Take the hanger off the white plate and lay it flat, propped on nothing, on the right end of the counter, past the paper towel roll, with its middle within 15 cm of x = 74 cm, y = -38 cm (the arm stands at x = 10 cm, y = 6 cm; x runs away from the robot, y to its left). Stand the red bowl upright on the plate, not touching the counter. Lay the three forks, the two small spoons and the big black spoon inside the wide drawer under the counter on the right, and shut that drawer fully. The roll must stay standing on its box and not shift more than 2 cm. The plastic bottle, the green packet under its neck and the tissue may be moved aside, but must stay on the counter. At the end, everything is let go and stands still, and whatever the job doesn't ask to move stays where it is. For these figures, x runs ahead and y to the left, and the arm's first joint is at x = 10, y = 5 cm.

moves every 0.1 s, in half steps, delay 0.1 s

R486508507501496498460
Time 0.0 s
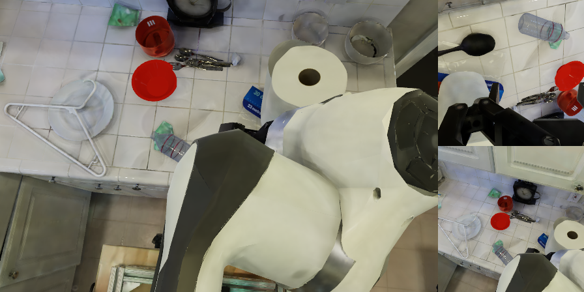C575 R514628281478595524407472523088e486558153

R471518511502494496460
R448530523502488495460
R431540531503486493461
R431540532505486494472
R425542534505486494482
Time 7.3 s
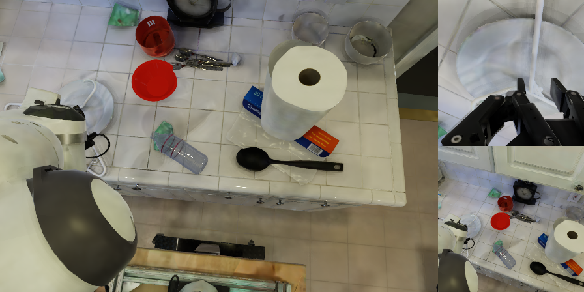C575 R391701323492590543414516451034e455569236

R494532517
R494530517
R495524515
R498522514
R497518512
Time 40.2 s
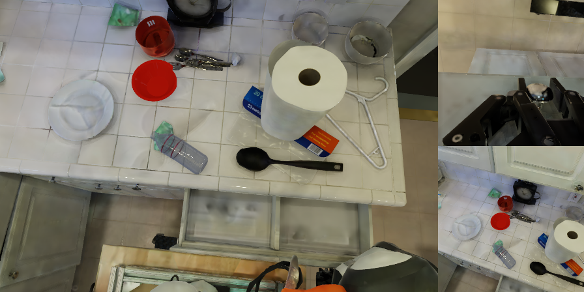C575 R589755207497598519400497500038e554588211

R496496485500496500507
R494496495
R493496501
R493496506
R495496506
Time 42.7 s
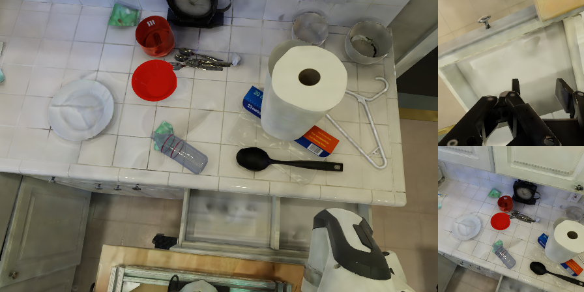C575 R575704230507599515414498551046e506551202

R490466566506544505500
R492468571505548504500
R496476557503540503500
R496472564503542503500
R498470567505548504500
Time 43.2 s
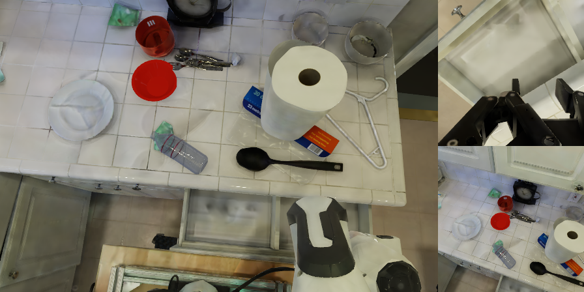C575 R573698241509598516427495568046e501550199

R497468580505556504500
R495468590506558505500
R489478594506558505500
R484486594506558505500
R491496568505546504500
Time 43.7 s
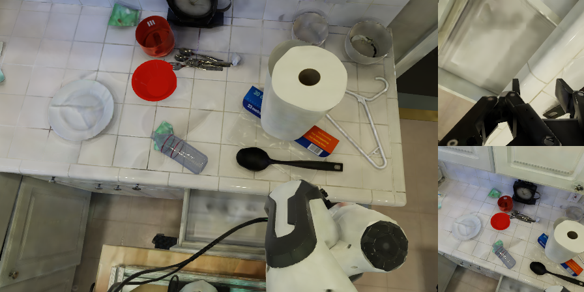C575 R569692258513598517454491588046e497549199

R486508566504544506500
R480518568504544506500
R482522564501540507500
R473534571503540508500
R471542570503538508500
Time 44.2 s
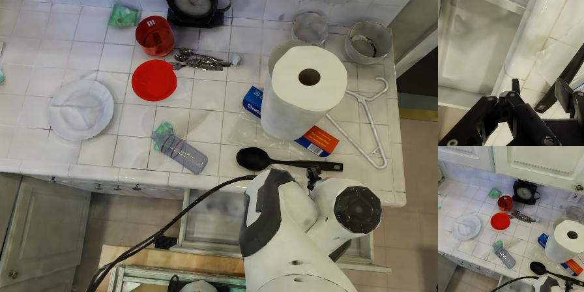C575 R563692268515597517473488596046e497550202

R472546568503536508500
R476544557503532508500
R481540553506530507500
R485534548507528508500
R484530545507526508500
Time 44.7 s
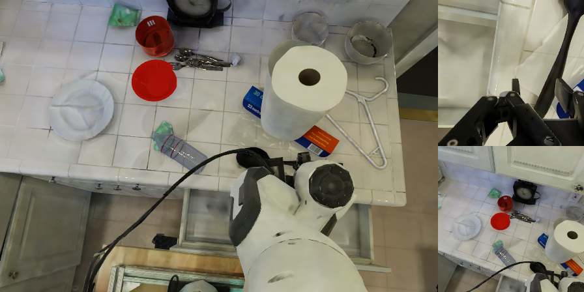C575 R557697277515597517491484598046e500551208

R486526542507522508500
R487524538506520507500
R489522534506518507500
R490522533506520507500
R490520533507520508500
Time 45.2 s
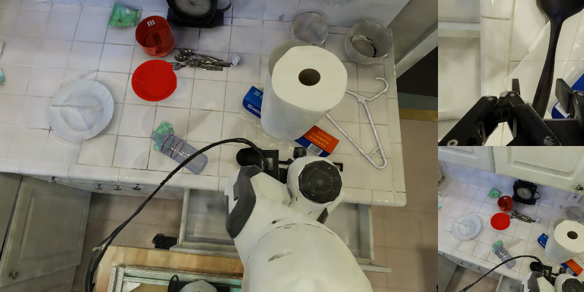C575 R554699281515597520500479598046e502552211

R490520533508522506500
R492518527506518507500
R495518520504514506500
R501516513502510505500
R501516512500508504500
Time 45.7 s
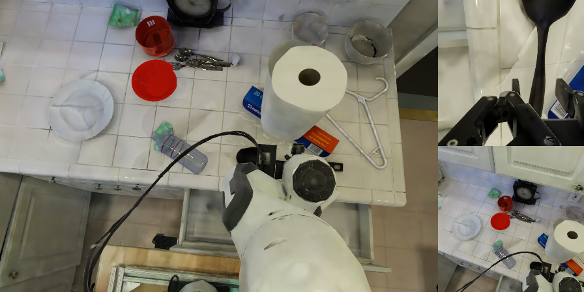C575 R553699285516596524507475597046e503553213

R503516508500508504500
R505516509500506504500
R505514509500506504500
R505510509
R504506506
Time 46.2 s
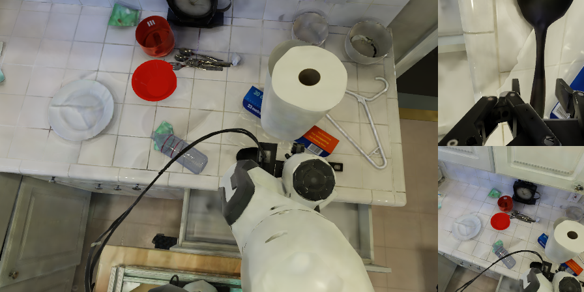C575 R553701285515596523510475596046e503553214

R504502502
hold
hold
hold
R499498497
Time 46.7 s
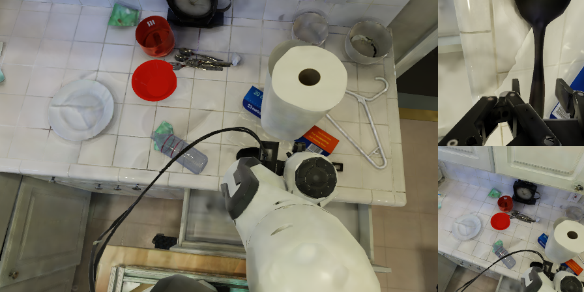C575 R553702286514596523511475596046e505554215

R498498499
R498498499
R498498499
R498498499
R498498499
R498498499
R498498499
R498498499
R498498499
R498498499
R498498499
R501512507500500500488
R503528517500500500488
R504530515500500500491
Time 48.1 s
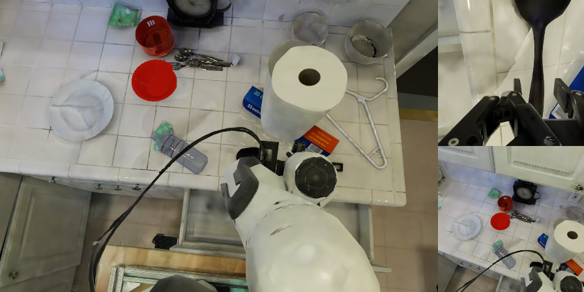C575 R553702286514596523510475596033e505554216

R509540519
R513546521
R514546524
R514544522
R513540519
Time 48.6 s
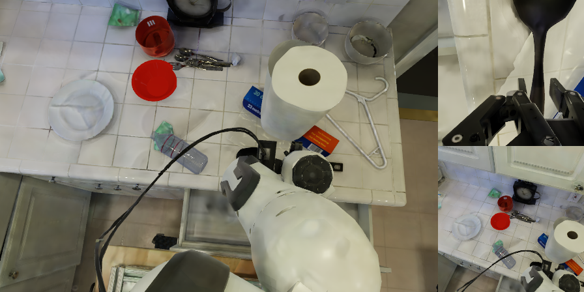C575 R553706288514596523509475596033e507556220

R514536517
R513534515
R513534515
R511534514
R510530511
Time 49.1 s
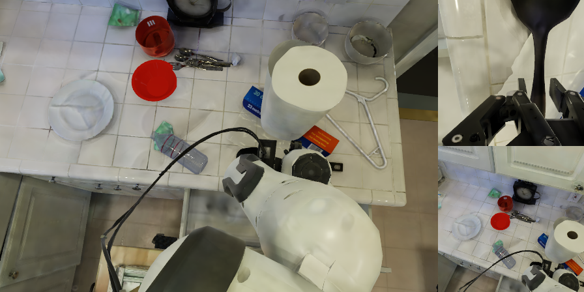C575 R554710290514596523509475596033e510559224

R509524509
R509518509
R510514507
R510512507
R508514506
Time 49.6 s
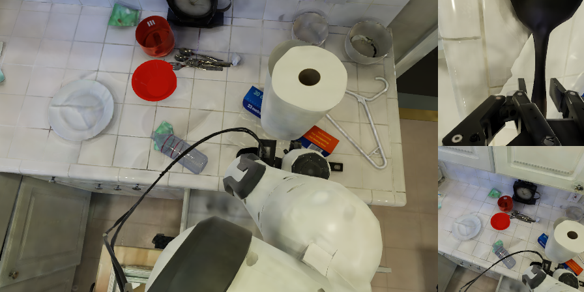C575 R554712290514596523509475596033e512560226

R506514505
R503510503
R501506503
hold
hold
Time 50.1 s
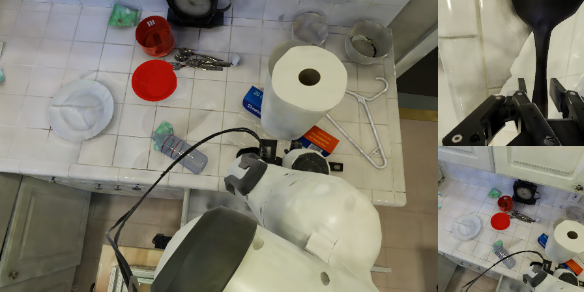C575 R555714291514596523510475596033e513561228

hold
hold
hold
hold
hold
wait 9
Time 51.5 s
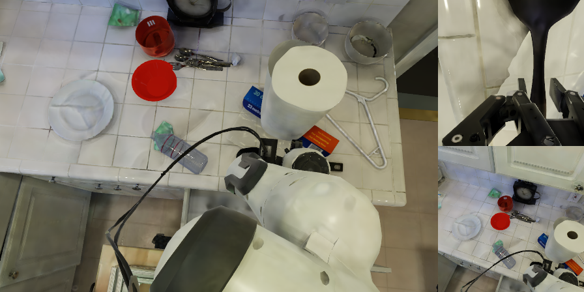C575 R555713291514596524510475596033e513561228

hold
hold
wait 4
R500500500498500499466
R500500500498500499466
R500500500500500500470
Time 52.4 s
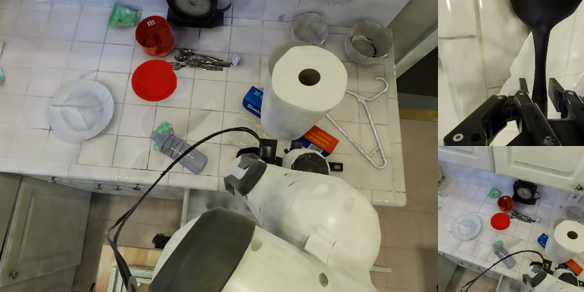C575 R555713291515596523510475596019e512561227

R500500500500500500481
R503502499500500500484
R503502499500500500484
R503500499500500500484
R503500499
R502500501
R502500501
R502500501
R498482490
R495462482
R502448457497500501490
R508440433494498499490
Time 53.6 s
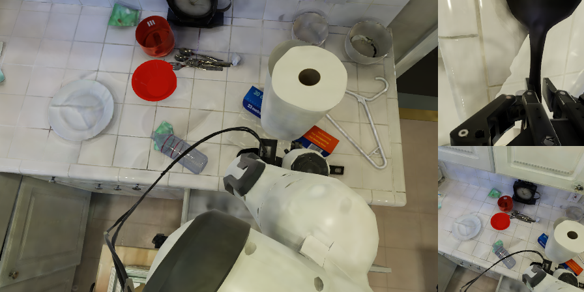C575 R555711289515596523511475596016e510559225

R508446433494498499490
R515464423492496499490
R522482416491496500490
R530494415491496500490
R537500412489496500490
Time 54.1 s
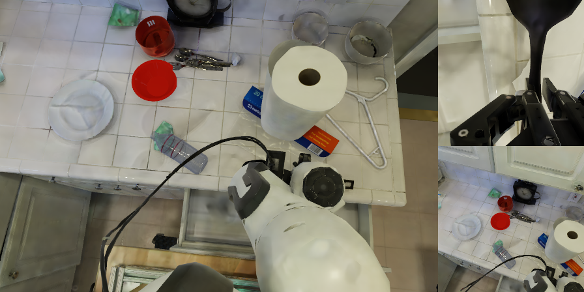C575 R560705276515597519512480597016e507555216

R536502415489496500490
R533502421489494500490
R532502424489494500490
R530504432491492500490
R528504442493492501490
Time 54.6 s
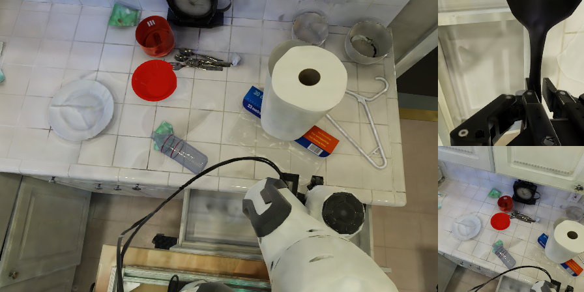C575 R566706261515598513513485598016e508554212

R524504452493492501490
R517502466495494502490
R512504477497494503490
R511506481497492503490
R512506483499492502490
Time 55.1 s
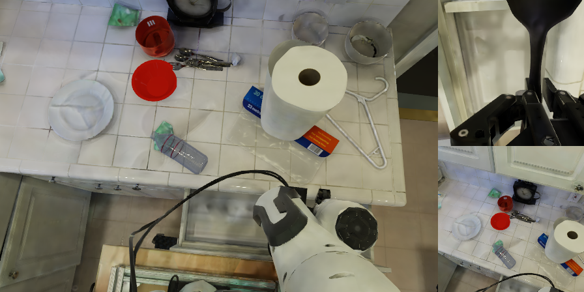C575 R570707253514599510512488599016e509554210

R512508488499492502490
R511510490498492504490
R511512490498494504490
R512514492498494504490
R512512499499494502490
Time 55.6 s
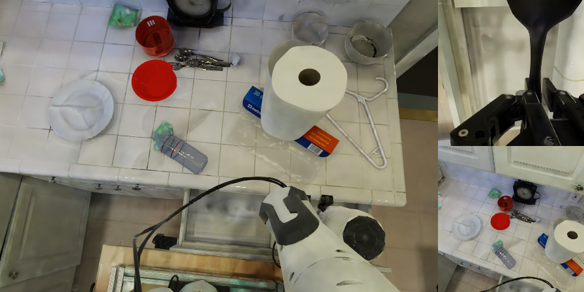C575 R571708250512599510510489599016e510554209

R509510504
R507510508
R508508510
R508508510
R509508509
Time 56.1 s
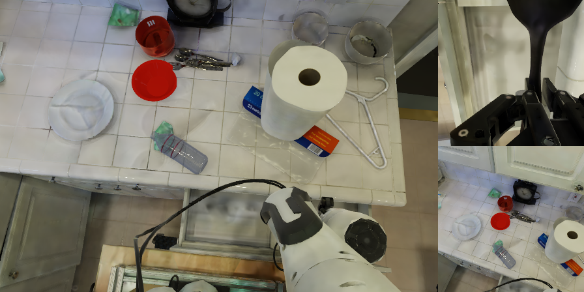C575 R571708249512599510509489599016e510554210

R508508506
R506506505
R504504502
hold
hold
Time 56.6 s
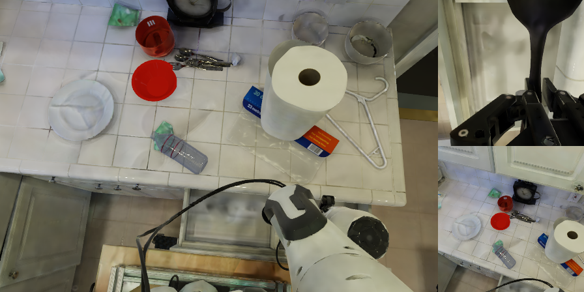C575 R572710250512599510508489599016e512555210

hold
hold
hold
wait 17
R507524494499494502490
R514548489500490504490
